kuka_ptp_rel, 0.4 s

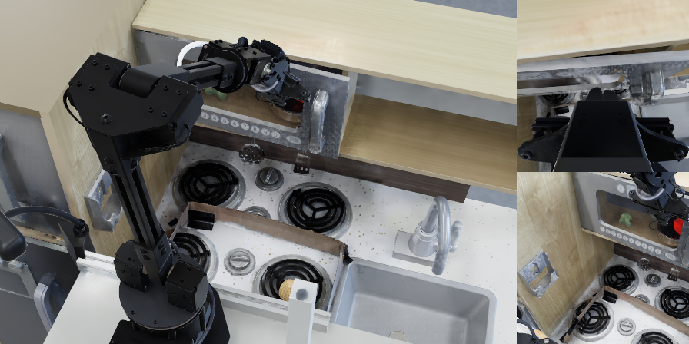R joints -9 -7 41 8 21 -10, 314 -50 377, 54 -7 -84, -13 -99 0, 0. Camera -365 -214 1084, 60 17 -78, 27 -96 0

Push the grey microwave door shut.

PTP_REL {A1 -0.54, A2 4.70, A3 -5.63, A4 4.75, A5 1.00, A6 -7.10}
